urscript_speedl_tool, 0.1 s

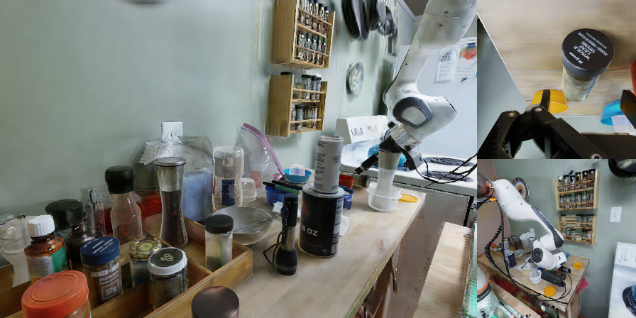R 484 246 950, -48 74 47, -70 0 -71, 76. Camera 313, 0 22 98, 100 -2 0

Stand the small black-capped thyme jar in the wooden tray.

speedl(in_tool([0.037, -0.001, 0.071, -0.01, -0.03, 0.02]), a=5)
rq_move(34)
